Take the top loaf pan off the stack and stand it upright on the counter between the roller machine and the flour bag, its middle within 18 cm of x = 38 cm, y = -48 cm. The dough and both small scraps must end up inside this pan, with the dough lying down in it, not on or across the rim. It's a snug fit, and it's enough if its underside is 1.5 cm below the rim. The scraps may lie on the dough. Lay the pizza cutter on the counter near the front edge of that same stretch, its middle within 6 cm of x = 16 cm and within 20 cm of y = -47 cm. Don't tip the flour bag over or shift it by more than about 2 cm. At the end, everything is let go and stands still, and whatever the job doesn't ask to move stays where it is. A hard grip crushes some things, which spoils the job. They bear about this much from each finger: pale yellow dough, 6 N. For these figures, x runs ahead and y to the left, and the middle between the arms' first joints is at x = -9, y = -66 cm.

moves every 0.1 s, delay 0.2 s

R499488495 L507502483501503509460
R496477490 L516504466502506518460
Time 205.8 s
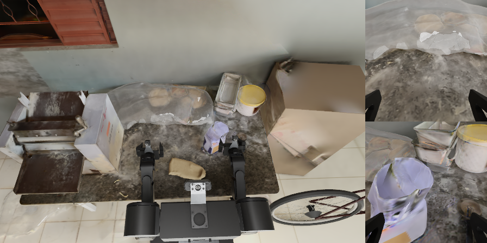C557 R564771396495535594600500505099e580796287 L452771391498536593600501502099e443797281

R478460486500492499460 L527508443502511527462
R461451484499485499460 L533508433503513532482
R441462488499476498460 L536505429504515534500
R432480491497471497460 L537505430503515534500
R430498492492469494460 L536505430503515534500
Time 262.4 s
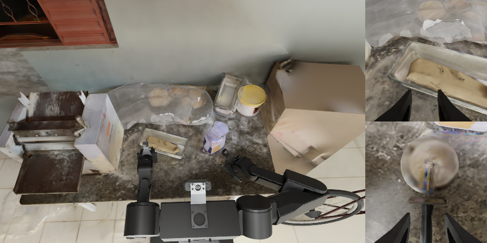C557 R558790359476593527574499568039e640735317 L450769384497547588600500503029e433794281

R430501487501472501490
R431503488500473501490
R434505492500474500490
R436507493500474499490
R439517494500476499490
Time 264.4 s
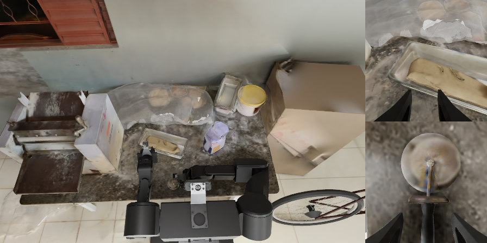C557 R498807343462592499497500600056e595757350 L450769384497547588600500503029e433794281

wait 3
R500485501500502504500
R500470501500504508500
R512449504501507515500
R522434506502509521500
R530443508503508517500
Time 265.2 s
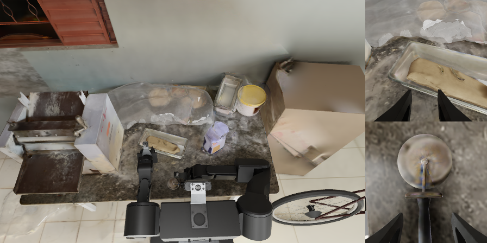C557 R499802344457590501502500600056e599755349 L450769384497547588600500503029e433794281

R527458506502506513500
R511477501501502507500e520495485
R503488498e506502493
R498495496
R497494497
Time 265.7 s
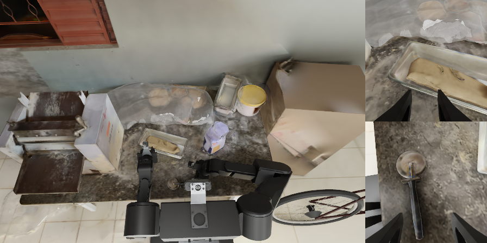C557 R510784349441580509514500599056e617748340 L450769384497547588600500503029e433794281

R497493498
R497493498
R497495499
R498497499
R499498499
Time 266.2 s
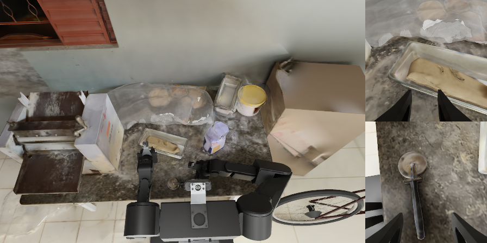C557 R510783348440579509514500599056e617749340 L450769384497547588600500503029e433794281

hold
hold
hold
hold
hold
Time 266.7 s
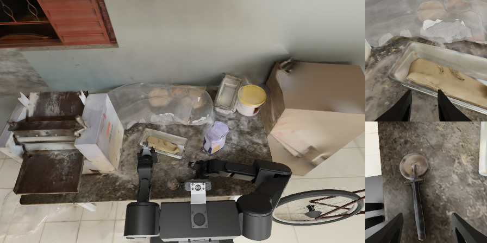C557 R510783348439579509514500599056e617749340 L450769384497547588600500503029e433794281

hold
hold
hold
hold
hold
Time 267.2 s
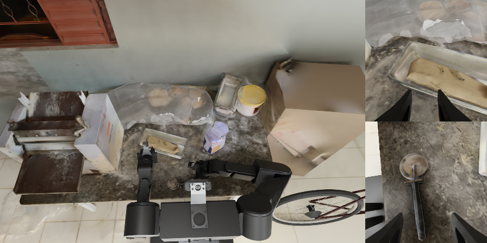C557 R510783348439579509514500599056e617749340 L450769384497547588600500503029e433794281

hold
hold
hold
hold
